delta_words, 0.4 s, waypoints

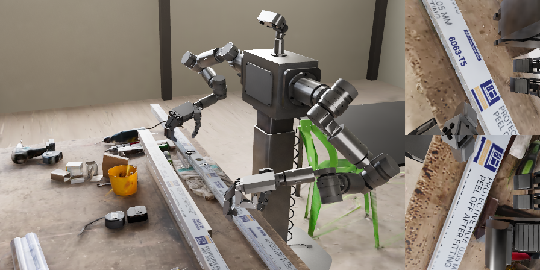R -92 773 2116, 6 100 -4, 99 -5 10, 73, tips -59 -51 145, -80 -135 144, -57 -155 142, -6 -90 63. L 156 773 1376, 11 99 9, -92 13 -36, 70, tips -59 73 136, -71 149 129, -51 179 130, -11 105 32. Camera 861, 0 34 94, 100 0 0

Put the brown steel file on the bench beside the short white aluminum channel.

R left 3 up 3 near 3 tipaway 0 open 1t500500500i500500500m500500500 L right 1 down 1 near 1 tipaway 0 open 3t500500500i500499500
